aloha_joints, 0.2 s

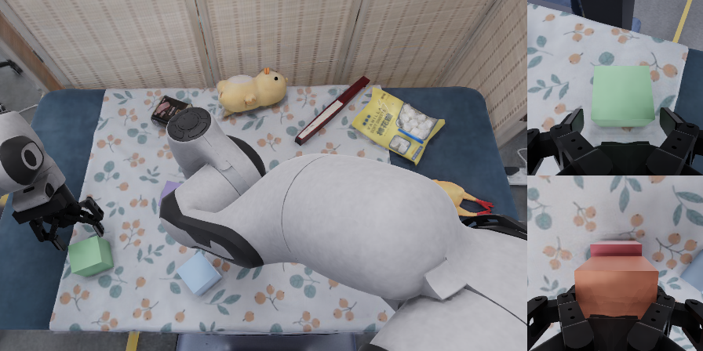R joints 15 23 21 -119 -12 139 103, 474 97 117, -1 0 -100, -97 23 1, 65. L joints 31 26 -7 -118 4 108 135, 387 432 75, -54 -22 -81, -37 93 -1, 85. Camera 195 -26 871, 41 2 -91, 0 -100 -2
[0.548, 0.460, -0.129, -2.062, 0.076, 1.892, 2.349, 0.99, 0.266, 0.398, 0.374, -2.071, -0.218, 2.428, 1.799, 0.76]

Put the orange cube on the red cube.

[0.547, 0.469, -0.124, -2.139, 0.094, 1.991, 2.343, 1.00, 0.272, 0.410, 0.369, -2.066, -0.229, 2.439, 1.807, 0.29]
